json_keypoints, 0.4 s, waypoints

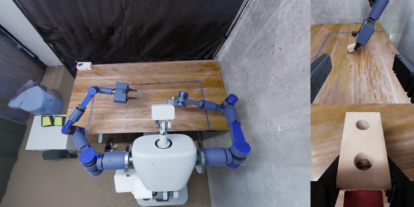R 473 -133 50, 47 2 -88, -14 -98 -10, 29. L 458 182 252, -5 -96 -26, -100 6 0, 55. Camera -22 38 1186, 39 0 -92, -4 -100 -1
{"right": {"points": [416.6, -135.4, 156.2, 476.8, -108.9, 52.8, 469.6, -157.7, 48.0]}, "left": {"points": [464.7, 298.0, 283.4, 420.6, 184.4, 252.1, 495.9, 180.1, 252.4]}}

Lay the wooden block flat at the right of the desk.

{"right": {"points": [390.7, -145.1, 121.0, 476.0, -128.1, 36.4, 474.3, -163.4, 35.0]}, "left": {"points": [462.6, 295.2, 281.8, 417.9, 181.9, 250.4, 493.3, 177.3, 250.3]}}
